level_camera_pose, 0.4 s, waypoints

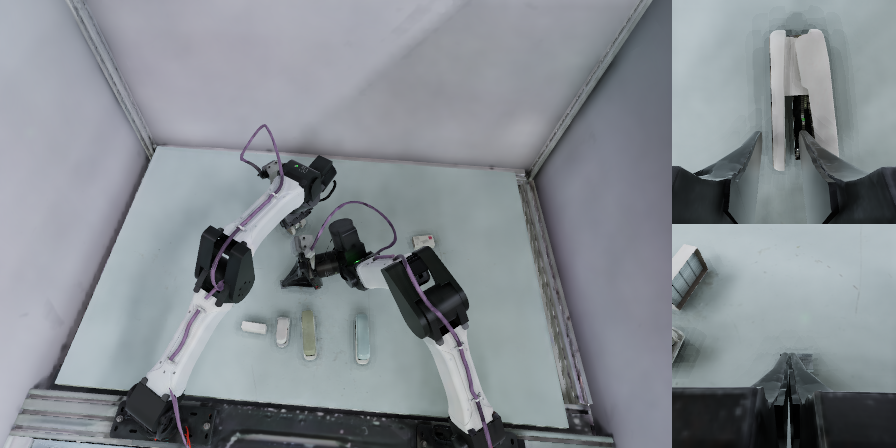R -102 915 420, -96 21 -19, -19 1 98, 0. L -109 897 591, -44 81 38, 71 6 70, 26. Camera 938, 2 84 54, 100 -2 0
R475729355404521481481501598000 L473724398456581538571506570026

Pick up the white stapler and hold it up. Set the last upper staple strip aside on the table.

R475725355404521482481500598000 L472724398457582536571507570027
